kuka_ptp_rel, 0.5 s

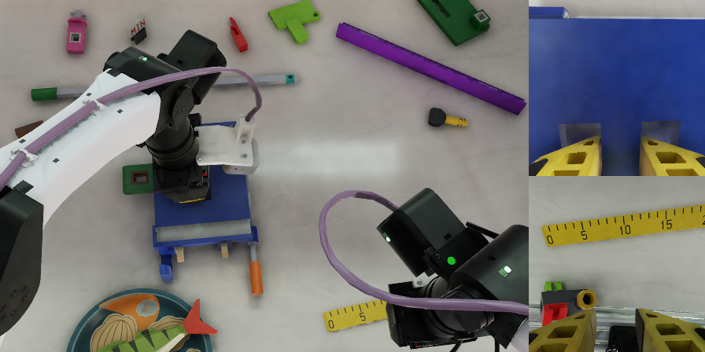R joints 36 65 53 -73 2 30, 150 -206 120, 7 1 -100, 10 -99 -1, 24. L joints -31 125 100 -61 9 53, 360 57 41, -3 -16 -99, -100 -9 4, 21. Camera 3 2 859, 40 -5 -91, -3 -100 4

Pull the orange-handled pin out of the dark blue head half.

R: PTP_REL {A1 7.86, A2 8.91, A3 2.00, A4 9.20, A5 3.61, A6 6.89}
R: GRIP(23.7)
L: PTP_REL {A1 0.75, A2 1.58, A3 2.56, A4 -0.91, A5 0.27, A6 0.62}
L: GRIP(0.0)
